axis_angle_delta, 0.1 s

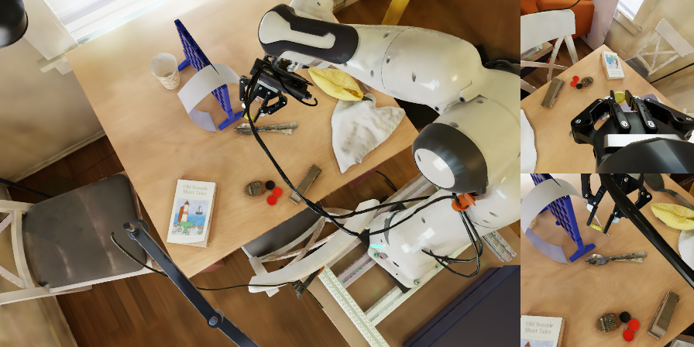R 492 156 262, -15 67 -72, 81 50 30, 30. Camera 161 366 1236, 19 -13 -97, -60 -80 -1

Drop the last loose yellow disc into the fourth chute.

position: 5.3 -0.3 2.7; rotation: 0.67 0.59 -0.45 11.6; gripper: 0.0
